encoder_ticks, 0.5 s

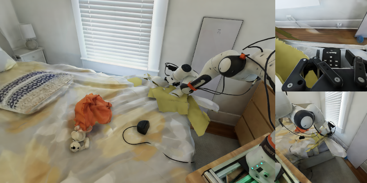R joints -19 82 13 -57 -64 173 -105, 856 -102 29, 62 -12 -77, -49 -83 -27, 68. Camera -68 646 712, 75 -35 -56, -40 -91 4
1832,2977,2195,1403,1317,4017,855,68

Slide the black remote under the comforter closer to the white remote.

1831,3041,2264,1500,1365,3931,731,68
